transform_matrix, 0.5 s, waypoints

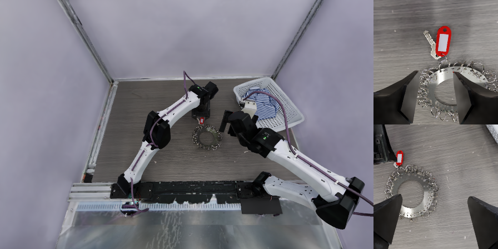R 257 -181 195, 82 -3 -57, -13 -98 -14, 89. L 380 -43 68, 31 -3 -95, -4 -100 2, 46. Camera -113 15 856, 49 2 -87, 0 -100 -3
right matrix: 0.558 -0.131 0.819 0.257 -0.190 -0.981 -0.028 -0.181 0.808 -0.140 -0.573 0.195; gripper: 0.089
left matrix: 0.950 -0.041 0.309 0.380 -0.033 -0.999 -0.032 -0.043 0.310 0.021 -0.950 0.068; gripper: 0.046

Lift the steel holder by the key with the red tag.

left matrix: 0.973 0.001 0.233 0.377 -0.001 -1.000 0.006 -0.045 0.233 -0.006 -0.972 0.048
